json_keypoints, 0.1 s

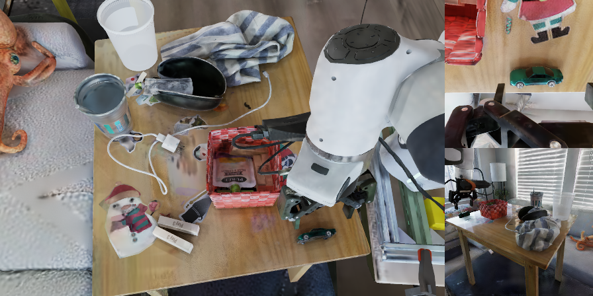R 297 245 60, -9 26 -96, -97 -23 2, 88. Camera 452 415 660, 3 -45 -89, -100 -5 -1
{"arm": {"points": [307.3, 213.5, 175.0, 349.6, 257.8, 58.4, 244.2, 232.6, 61.0]}}

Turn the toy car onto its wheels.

{"arm": {"points": [306.9, 216.5, 157.9, 351.1, 264.5, 43.6, 246.0, 238.1, 43.2]}}
